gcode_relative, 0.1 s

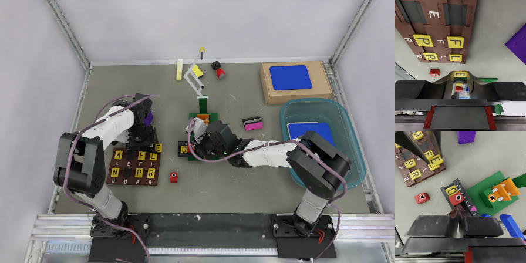R 267 47 62, 42 70 -58, 86 -51 0, 0. L 276 206 62, 0 2 -100, 100 4 0, 35. Camera -167 8 959, 49 4 -87, 1 -100 -4

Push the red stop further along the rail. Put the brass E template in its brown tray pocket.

T2 G91 G1 X0.8 Y21.8 Z-2.4 A1.1 B-0.2 C0.1 S25.1
